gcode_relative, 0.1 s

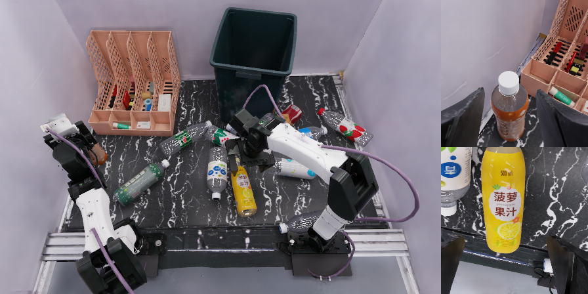R 218 -73 136, 15 14 -98, 21 -97 -11, 87. L 289 479 263, 85 52 -1, 52 -85 0, 55. Camera -179 4 954, 51 1 -86, 0 -100 -2

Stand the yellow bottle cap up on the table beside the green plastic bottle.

T1 G91 G1 X-0.3 Y0.1 Z-3.1 A-0.1 B0.1 C0.2 S87.3
T2 G91 G1 X0.0 Y0.0 Z0.0 A0.0 B0.0 C0.0 S55.9
